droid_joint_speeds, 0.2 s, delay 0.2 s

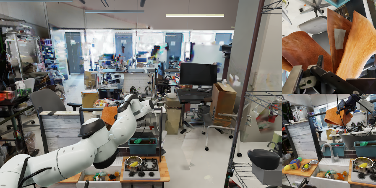R joints -74 74 76 -66 -8 110 -75, 721 -267 564, 45 75 -48, -79 58 17, 88. Camera -423 -478 1099, 96 2 -28, 3 -100 0

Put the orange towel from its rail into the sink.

[0.03, 0.01, -0.02, -0.02, 0.00, 0.06, 0.00, 0.00]
